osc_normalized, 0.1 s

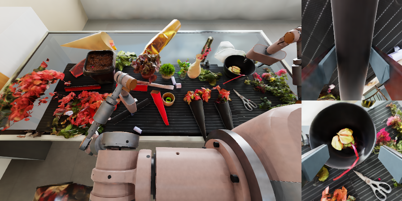R 615 -315 203, 43 -25 -87, -50 -87 0, 77. L 334 464 48, -13 -4 -99, -78 -61 13, 44. Camera 8 320 757, 50 2 -87, 2 -100 -1

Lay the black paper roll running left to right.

[0.000, 0.000, 0.000, 0.000, 0.000, 0.000, -1.00, -0.017, -0.020, 0.000, -0.012, 0.001, -0.108, -0.01]
